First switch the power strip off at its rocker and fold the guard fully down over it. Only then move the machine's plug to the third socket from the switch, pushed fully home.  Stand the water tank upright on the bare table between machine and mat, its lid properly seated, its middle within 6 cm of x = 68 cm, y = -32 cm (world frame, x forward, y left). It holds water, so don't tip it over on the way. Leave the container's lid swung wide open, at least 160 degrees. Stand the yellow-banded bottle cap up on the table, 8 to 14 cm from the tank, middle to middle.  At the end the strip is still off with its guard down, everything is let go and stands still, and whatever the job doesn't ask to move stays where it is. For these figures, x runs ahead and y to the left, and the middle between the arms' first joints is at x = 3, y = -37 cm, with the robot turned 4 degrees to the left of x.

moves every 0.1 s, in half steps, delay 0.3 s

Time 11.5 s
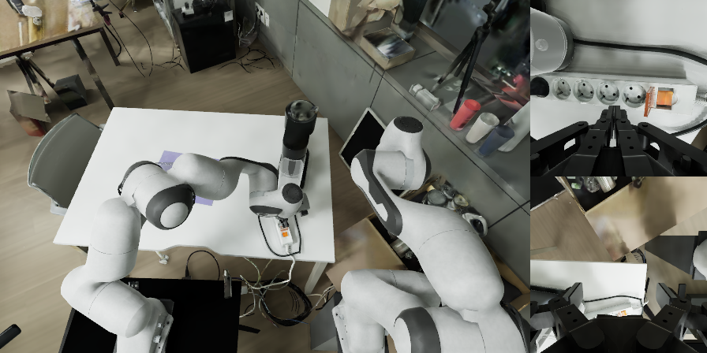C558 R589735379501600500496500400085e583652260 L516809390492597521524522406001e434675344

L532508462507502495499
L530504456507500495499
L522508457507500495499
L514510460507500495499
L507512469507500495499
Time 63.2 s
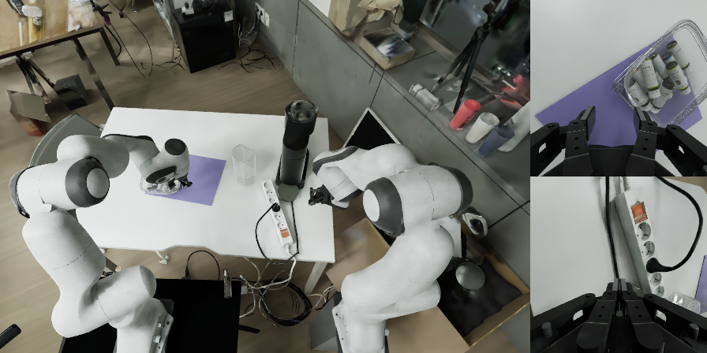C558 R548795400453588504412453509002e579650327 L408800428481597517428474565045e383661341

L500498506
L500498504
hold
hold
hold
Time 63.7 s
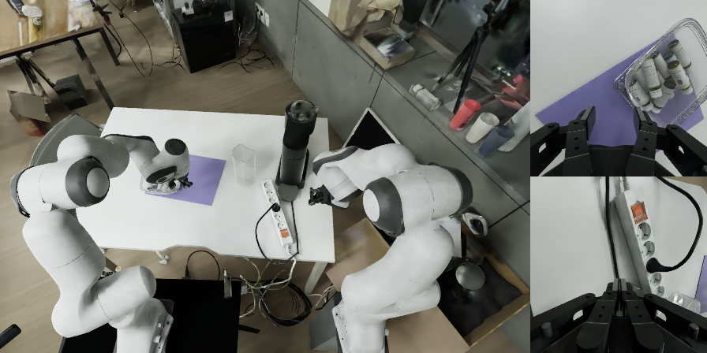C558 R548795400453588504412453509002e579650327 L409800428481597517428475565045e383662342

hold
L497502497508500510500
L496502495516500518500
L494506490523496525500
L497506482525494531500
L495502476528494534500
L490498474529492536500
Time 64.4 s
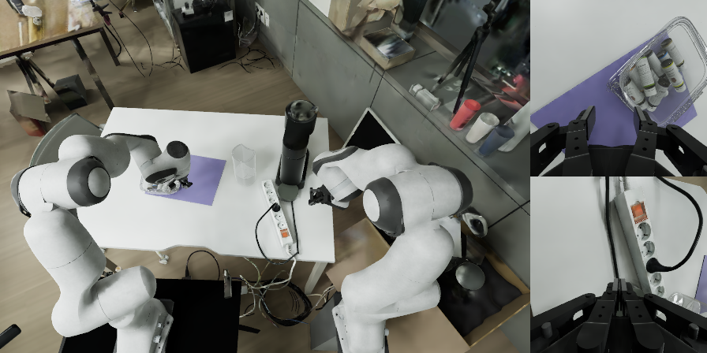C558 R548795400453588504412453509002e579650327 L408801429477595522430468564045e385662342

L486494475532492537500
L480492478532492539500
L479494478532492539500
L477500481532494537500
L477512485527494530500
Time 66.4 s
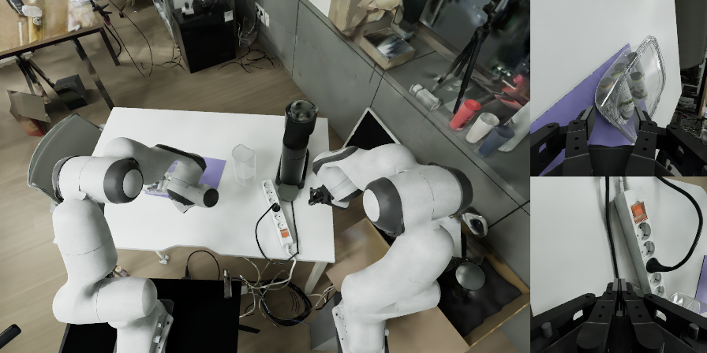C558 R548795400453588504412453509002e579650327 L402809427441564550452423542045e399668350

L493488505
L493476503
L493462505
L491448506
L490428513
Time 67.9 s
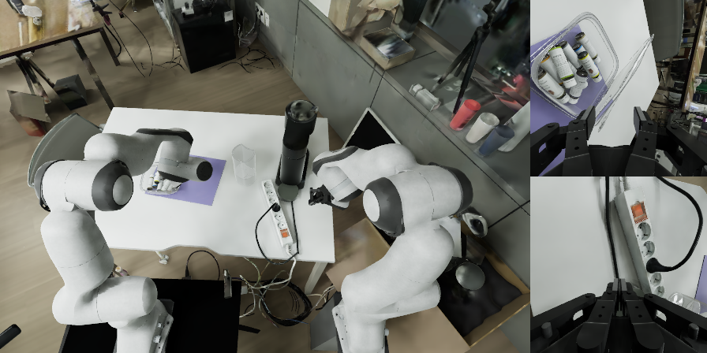C558 R548795400453588504412453509002e579650327 L397784445440561552454421539045e398660341

L498484561493498494500
L499498556493496494500
L499502552491496495500
L499504548493496494500
L499502541494496496500
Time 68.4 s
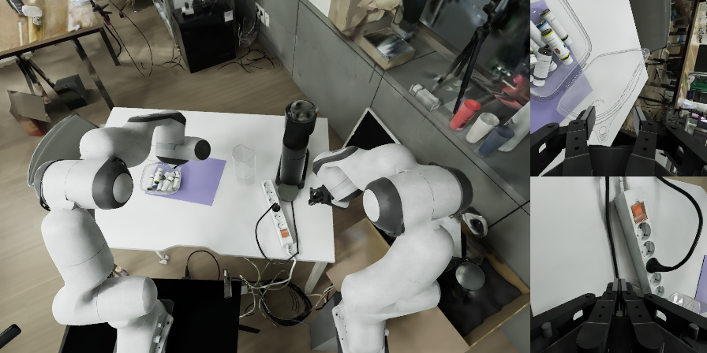C558 R548795400453588504412453509002e579650327 L396773459440560553454420539045e397662343

L500500532494496496500
L499500524494496496500
L499498520494496496500
L500496517495496498500
L500496517495496498500
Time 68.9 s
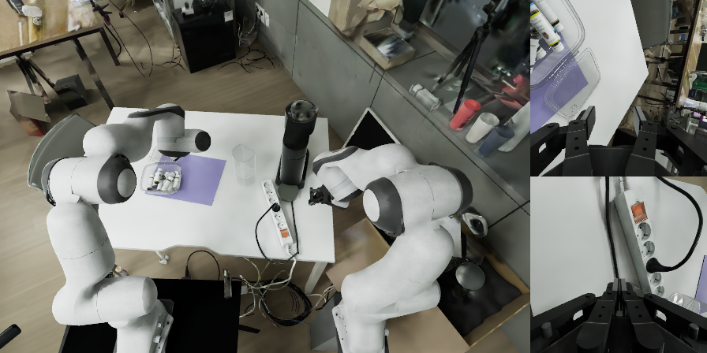C558 R548795400453588504412453509002e579650327 L396774468440561552453421539045e396666348

L500496517495496498500
L501496513493496498500
L500496506493496498500
L500496500493496498500
L499496498495496498500
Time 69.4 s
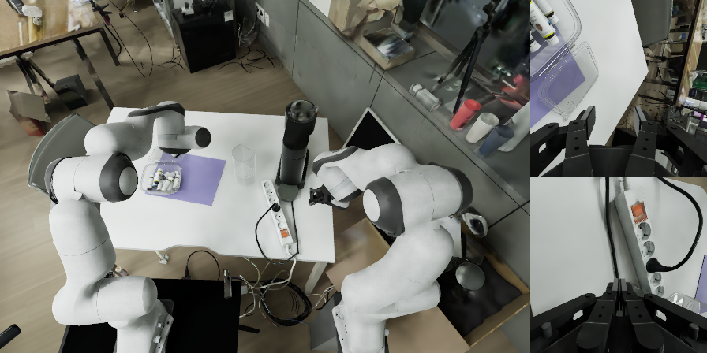C558 R548795400453588504412453509002e579650327 L396774472441561552453421539045e396668350

L500494496495496498500
L500494496495496498500
L500492496
L499492498
L499494496
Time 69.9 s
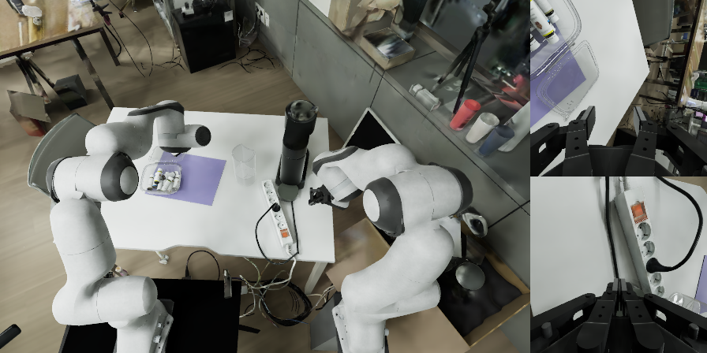C558 R548795400453588504412453509002e579650327 L396775473441562551452422540045e396669351

L500496496
L500496496
L500496496
L499496496
L499496496
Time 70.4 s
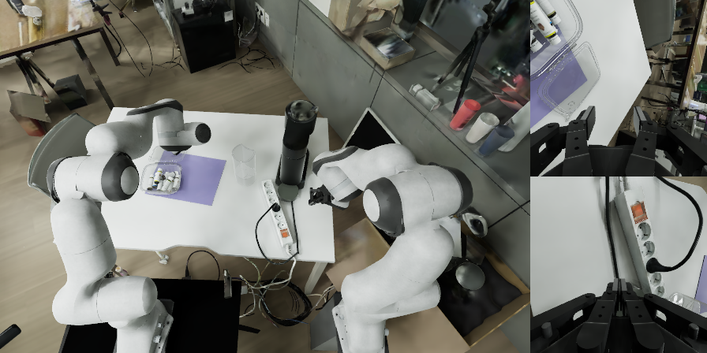C558 R548795400453588504412453509002e579650327 L396774473441563550451423541045e396669351

L497496497
L499496496
L499496496
L500498496
L500498496
L500500496
L500502496
L500502496
L500502496
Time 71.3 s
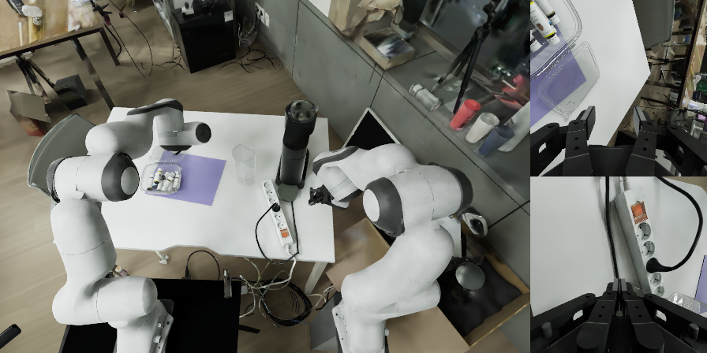C558 R548795400453588504412453509002e579650327 L396774473440563550452422540045e396669351

hold
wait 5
L493508494495494493491
L487514488489486487491
L472524479477476479492
L458530476469466471500
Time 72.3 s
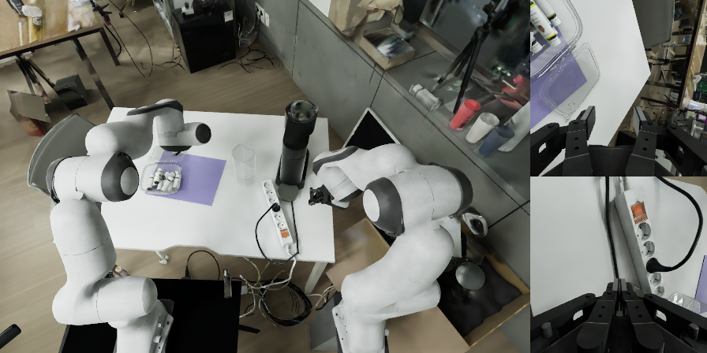C558 R548795400453588504412453509002e579650327 L396774472440563549451423541045e396668351

L449534475465460465500
L448538477460458460500
L450548481460456458500
L454558486459456456500
L457566489459454456500
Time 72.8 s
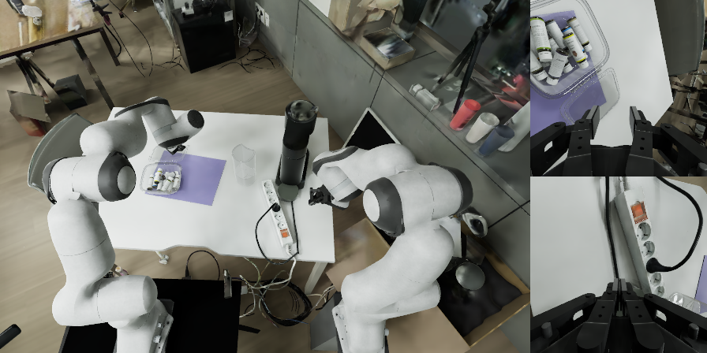C558 R548795400453588504412453509002e579650327 L391778463444579525432439540036e393669351

L460568490458454454500
L460572490460454453500
L458572493460454453500
L459578499463456456500
L461584505464458458500
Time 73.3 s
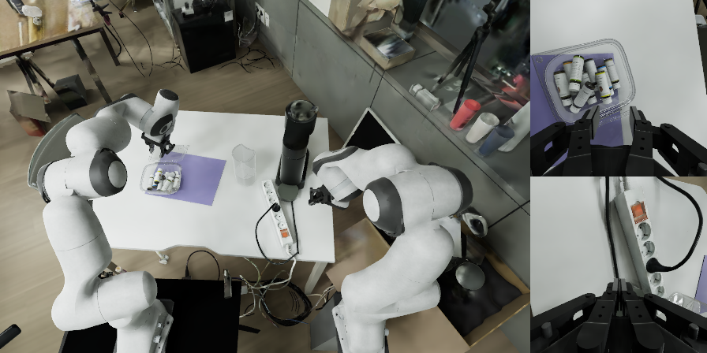C558 R548795400453588504412453509002e579650327 L381784454465593487409469528036e385675355

L472590522477468468500
L482594535485478478500
L492586540494488485500
L498574537496494491500
L499548530498496494500
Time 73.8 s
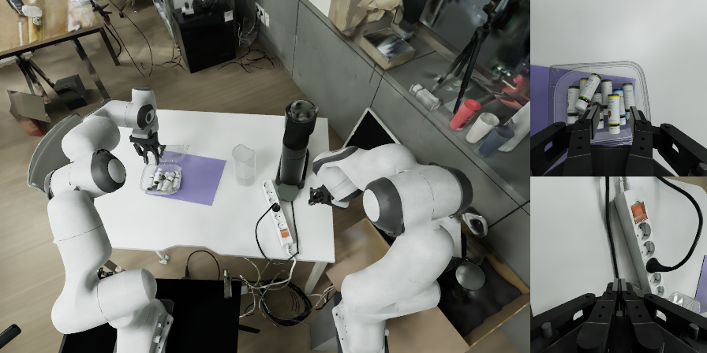C558 R548795400453588504412453509002e579650327 L375796450492592461400495508036e377691364

L497528525
L493514520
L487510516
L485512512
L485514510
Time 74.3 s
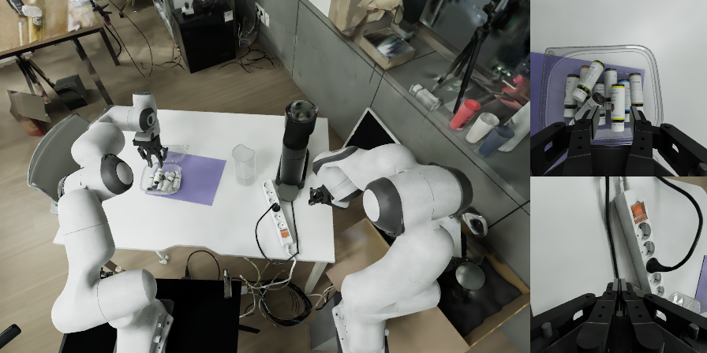C558 R548795400453588504412453509002e579650327 L376805453497591458400499505036e377703368

L487516511
L488512513
L492502512
L495494509
L498490505
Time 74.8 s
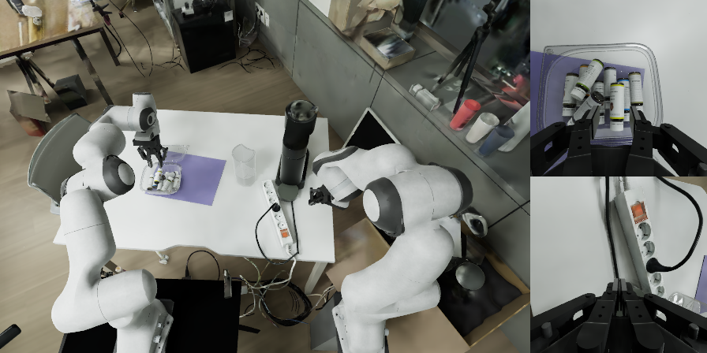C558 R548795400453588504412453509002e579650327 L375807454498590457400500505036e377706369

L501490502
L502494499
L501498497
L500498496
L499498496
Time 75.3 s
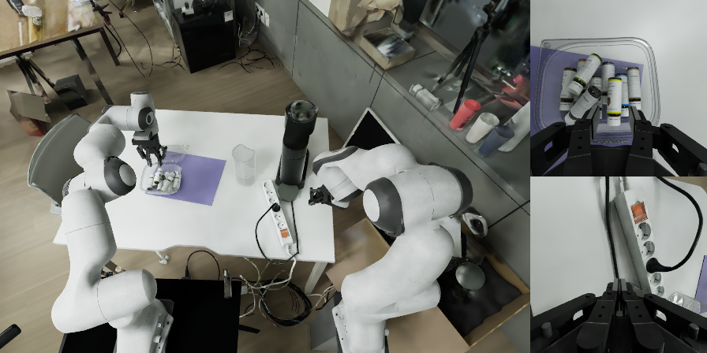C558 R548795400453588504412453509002e579650327 L374807455499591458400501504036e377708369

L499500496
L499500496
L499500496
L499500496
L499500496
L499498496
L497498497
L497498499
L496496500
L497496499
L497496499
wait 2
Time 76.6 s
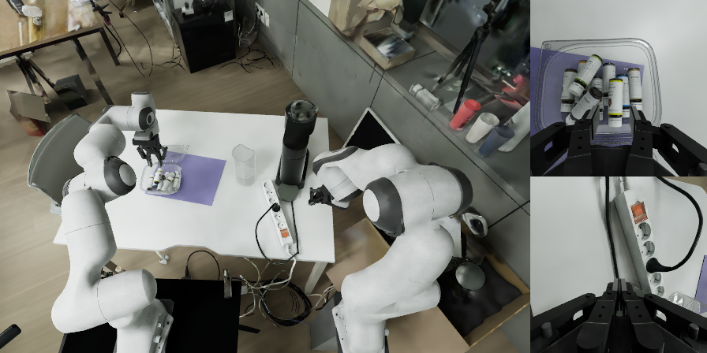C558 R548795400453588504412453509002e579650327 L374807455499591458400500504036e377708369

hold
L496504501
L496504501
L497504503
L499504503
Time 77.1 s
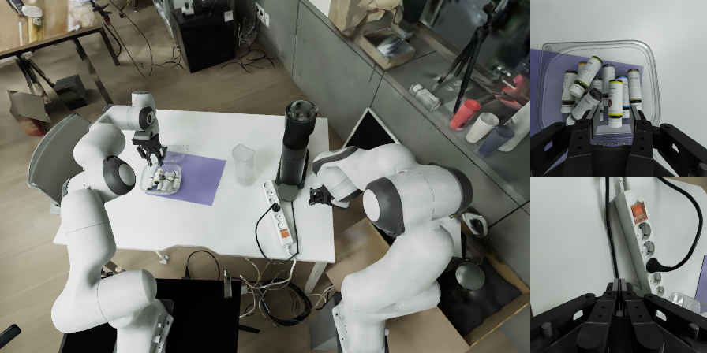C558 R548795400453588504412453509002e579650327 L374806455498591458400500505036e377707369

L501502504
L501502504
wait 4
L502518499
L503534497
L502552493
L503562492
L502558493
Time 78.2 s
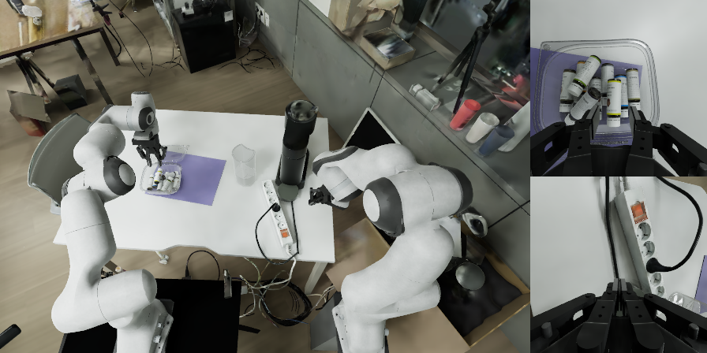C558 R548795400453588504412453509002e579650327 L374807455498591458400500504036e377708369

L500550496
L499540498
L500530500
L501526502
L501526502
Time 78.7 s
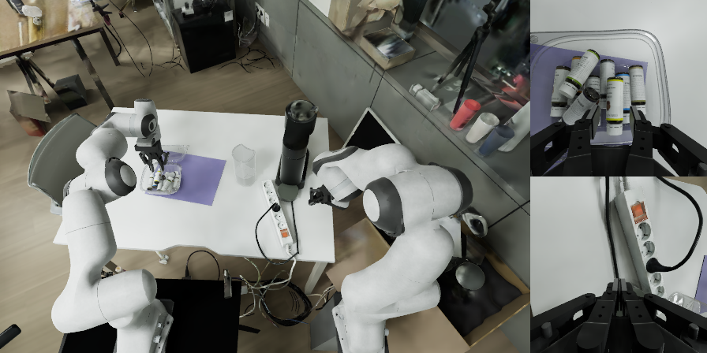C558 R548795400453588504412453509002e579650327 L374815453498591458400500504036e377710370

L499526503
L499526503
L499526503
L499522503
L500516504
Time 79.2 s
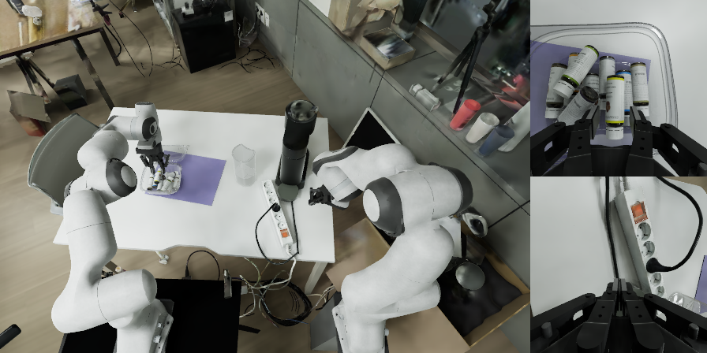C558 R548795400453588504412453509002e579650327 L375819453499591458400500504036e377712370

L498512505
L498508505
L498508507
L498508507
L498508507
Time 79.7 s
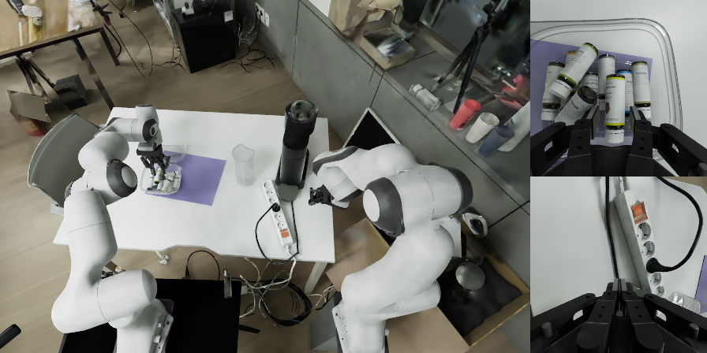C558 R548795400453588504412453509002e579650327 L374821452499591458400501504036e377713370

L500508506
L500506506
L502504506
L504504505
L505504502
L504502500
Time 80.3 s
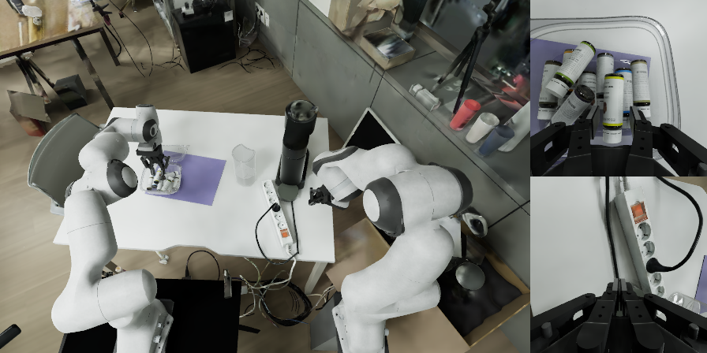C558 R548795400453588504412453509002e579650327 L374822453498591458400500504036e377714370

L504502500
L504502499
L504502499
L504502499499500498464
L504502499499500498464
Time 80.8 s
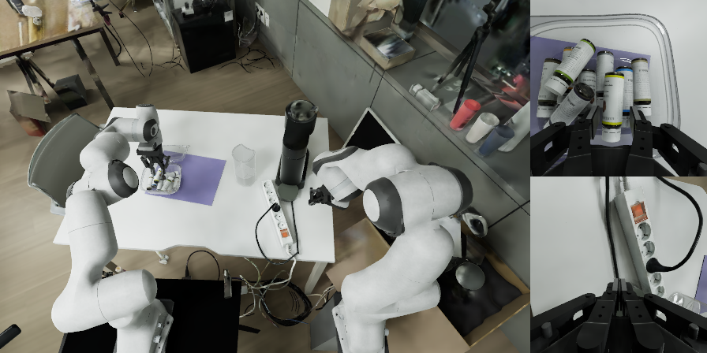C558 R548795400453588504412453509002e579650327 L374822453498591458400500504036e377714370

L504502499499500498466
L504510494499500498479
L500508494499500498478
L499506492497500499478
L499506492
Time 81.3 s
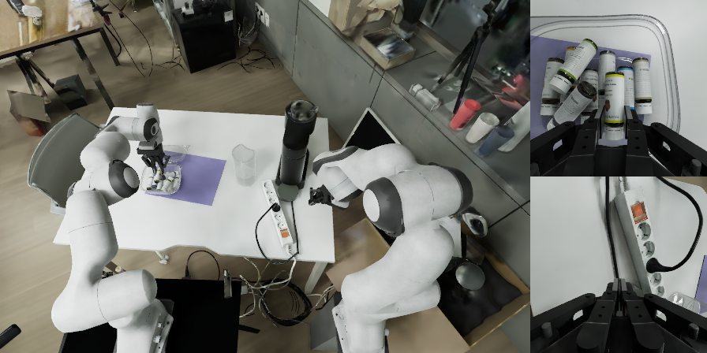C558 R548795400453588504412453509002e579650327 L374821454498591458400499504021e377714371

L499506492
L499506492
L499506492
L499488492
L499470492
L503448490498500501490
L506424489499500503490
L529398480505500513490
L550380469510500524490
L580370453517504538490
L598368438524508551490
L611388422534516558490
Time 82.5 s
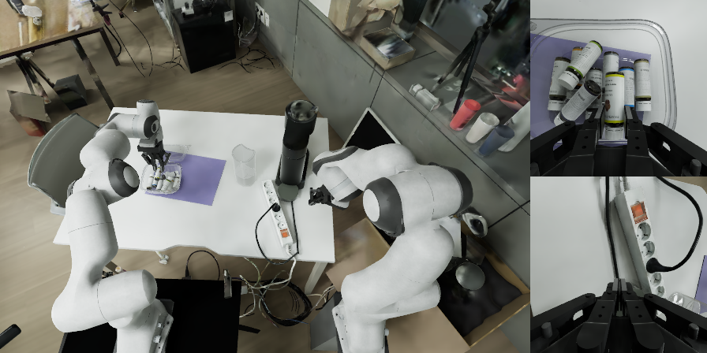C558 R548795400453588504412453509002e579650327 L376816456496592461400497503021e379710370

L610408409541520559490
L601432402547524559490
L588448401549526558490
L586460402554526550490
L590466406559524541490
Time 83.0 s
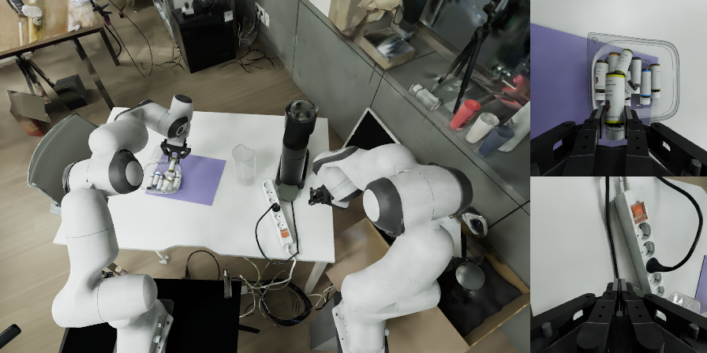C558 R548795400453588504412453509002e579650327 L400798455465592483406466505021e392686363

L596472411566522521490
L599476414569522505490
L593482418568520488490
L582484420566518476490
L574490426561516465490
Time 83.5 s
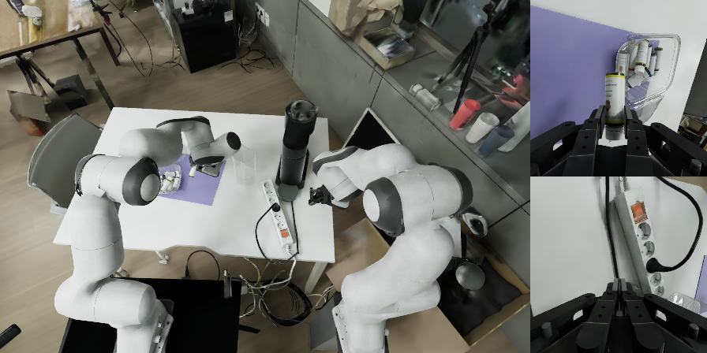C558 R548795400453588504412453509002e579650327 L427795445442577526420440500021e410672352

L568492428559516458490
L565496431555516455490
L566496433555516455490
L567500435555516455490
L568504439556516456490
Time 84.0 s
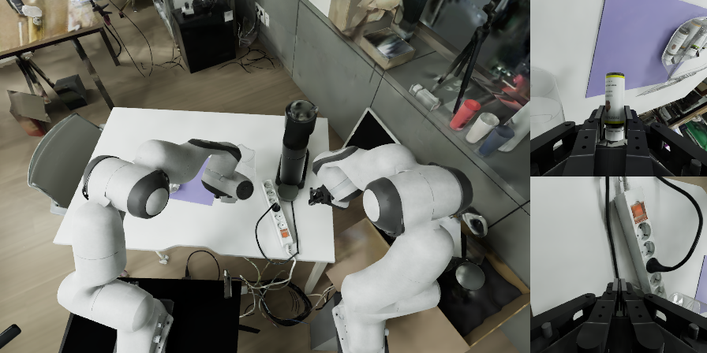C558 R548795400453588504412453509002e579650327 L452797437463565567409461488021e419667345

L555522448548512464490
L541542456540510471490
L512566471524504484490
L487580484512500493490
L473576496506496498490
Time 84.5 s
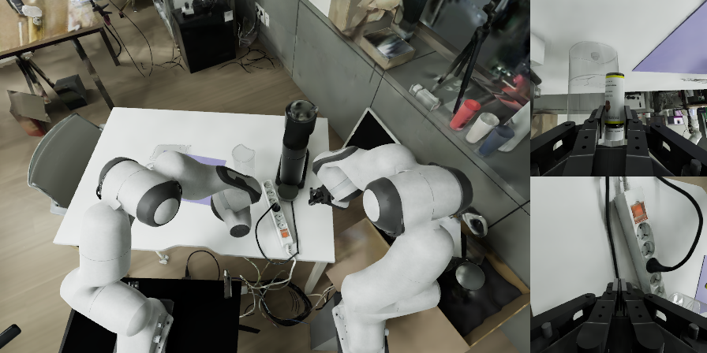C558 R548795400453588504412453509002e579650327 L471799428491543590400494493021e427670343

L470562505
L471544509
L472530507
L474516504
L473510502
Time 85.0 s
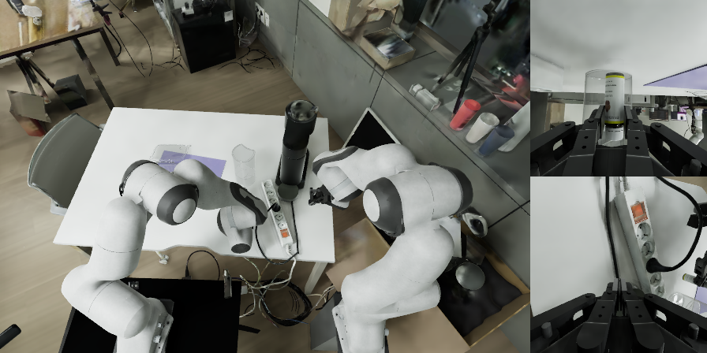C558 R548795400453588504412453509002e579650327 L475813425495537593400501495021e434680349

L472506500
L472506500
L472502500
L471502498
L471502498
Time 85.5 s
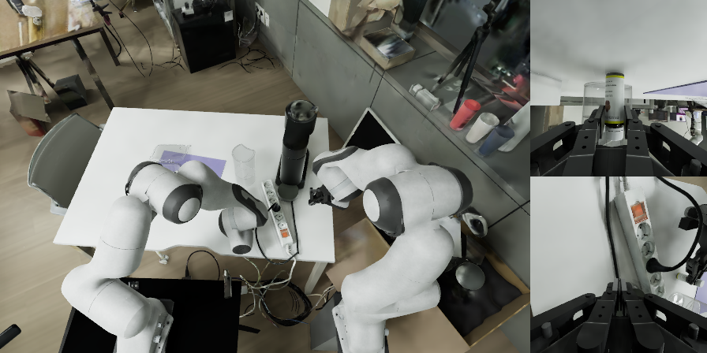C558 R548795400453588504412453509002e579650327 L475818426495537593400501494021e435685351

L472502500
L472502500
L472502500
L473502498
L475502497
L477502496
L480502493
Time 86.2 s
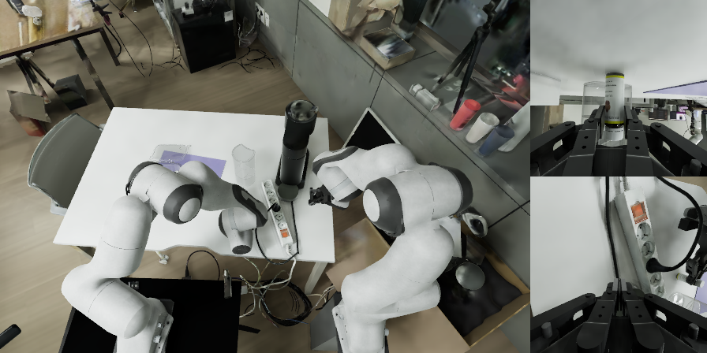C558 R548795400453588504412453509002e579650327 L474818426495536593400501494021e435685351

L484502491
L486502493
L488502492
L491502493
L491500493
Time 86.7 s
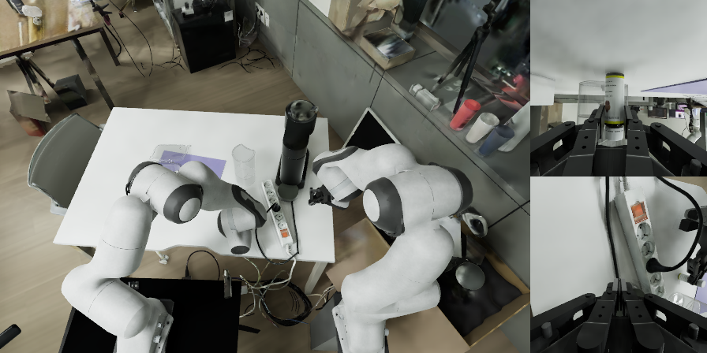C558 R548795400453588504412453509002e579650327 L473818426494535594400501494021e435685351

L494500496496500501529
L497500497496500501529
L497500497496500501529
L501498497496500501519
L510486487497500499506
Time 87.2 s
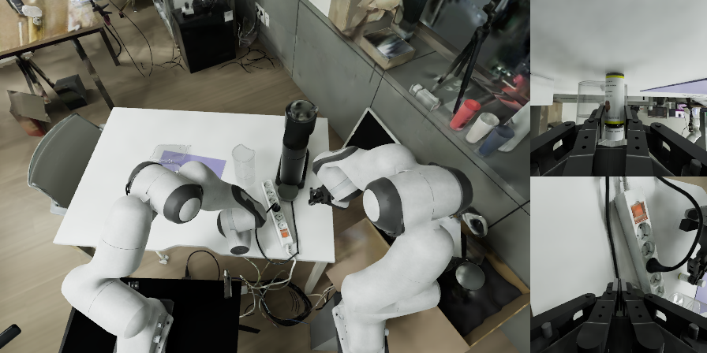C558 R548795400453588504412453509002e579650327 L472818426494535594400500494026e435685352

L516476474
L517460457
L518444443
L517414440
L513388441
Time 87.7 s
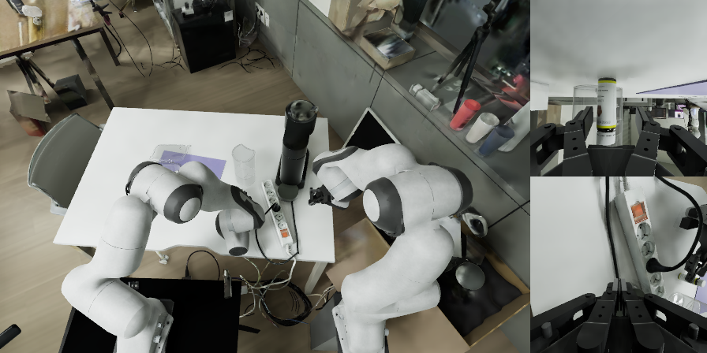C558 R548795400453588504412453509002e579650327 L470819425494536593400499493050e435685351

L510368449
L507356457
L503374464
L501398470
L499432477
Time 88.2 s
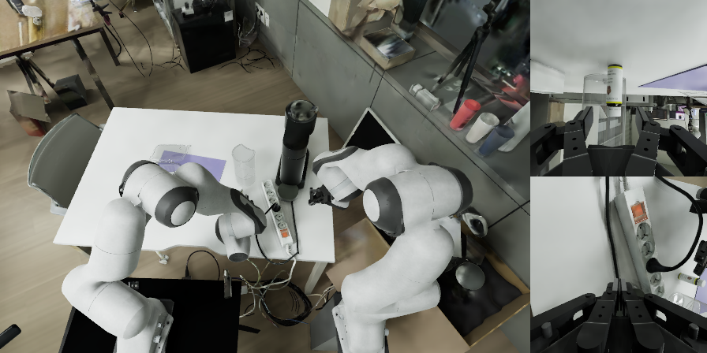C558 R548795400453588504412453509002e579650327 L473812417495536593400501494050e434678347

L500456483496498506500
L501472487496498506500
L504478488495498504500
L506480489495498504500
L506478489
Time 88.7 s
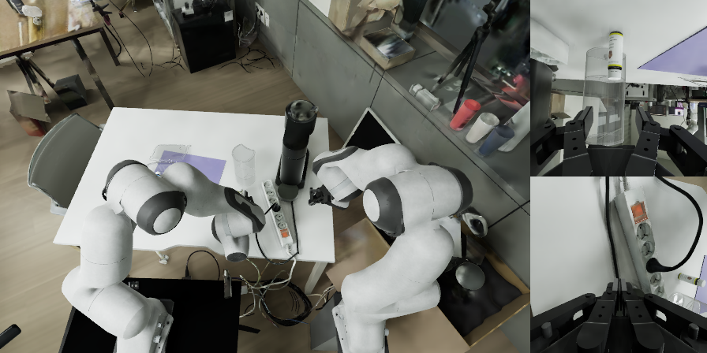C558 R548795400453588504412453509002e579650327 L472798414495534594400502494050e430667338

L508478493
L507480495
L501486497
L495496498
L493502498
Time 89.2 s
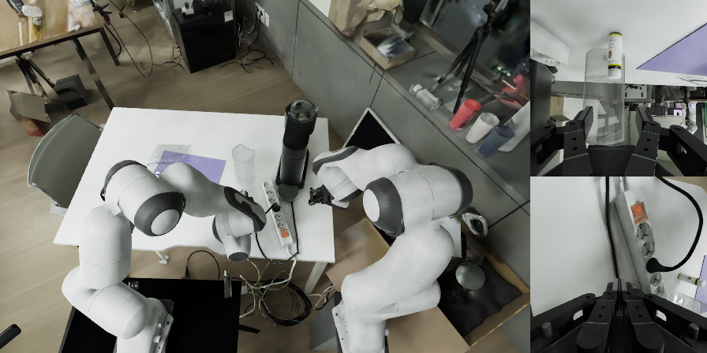C558 R548795400453588504412453509002e579650327 L473796412494536593400500493050e430666337

L496506500
L497506503
L500504504
L500504504
L500504504
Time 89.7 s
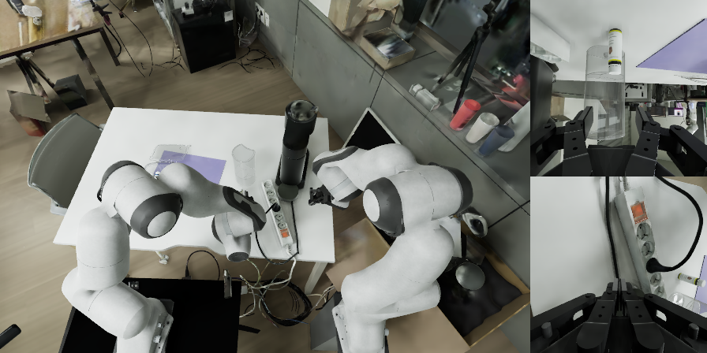C558 R548795400453588504412453509002e579650327 L473794412494536593400500493050e429664335

L501504504
L501504504
L503504503
L503504503
L505504502
L505504502
L505504502
L505504502
L503504503
L503504501
L503506501
L502504499
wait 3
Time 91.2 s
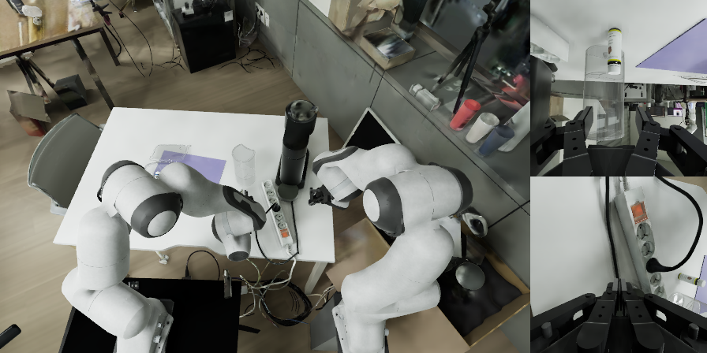C558 R548795400453588504412453509002e579650327 L473795412493536593400500493050e429665336

hold
hold
hold
hold
hold
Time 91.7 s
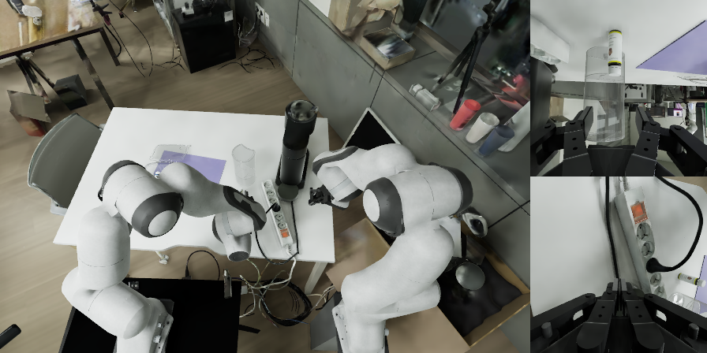C558 R548795400453588504412453509002e579650327 L473795412493536593400500493050e429665336

hold
hold
hold
hold
hold
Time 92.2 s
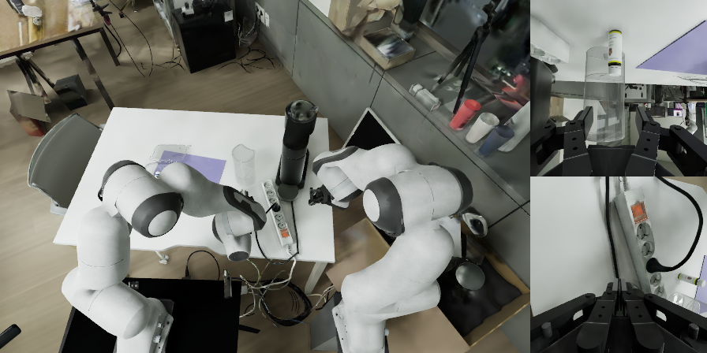C558 R548795400453588504412453509002e579650327 L473795412493536593400500493050e429665336

hold
hold
hold
hold
hold
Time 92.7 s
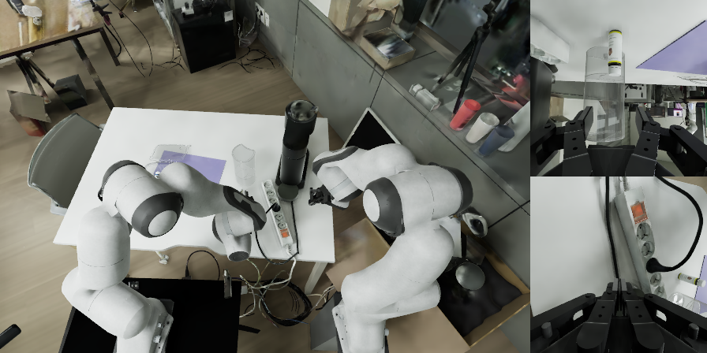C558 R548795400453588504412453509002e579650327 L473795412493536593400500493050e429665336

done
